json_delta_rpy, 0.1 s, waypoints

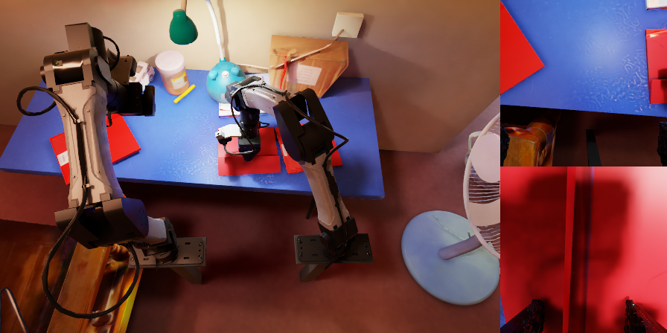R 316 2 18, -23 5 -97, 97 6 -23, 52. L 274 271 309, 43 -2 -90, -1 -100 2, 94. Camera -197 2 884, 47 -1 -88, -2 -100 0

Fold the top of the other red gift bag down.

{"right": {"position": {"x": -10.2, "y": -7.8, "z": -32.0}, "rotation": {"roll": -3.5, "pitch": -4.0, "yaw": 0.2}, "grip": 0.54}, "left": {"position": {"x": -0.1, "y": -0.1, "z": 0.1}}}
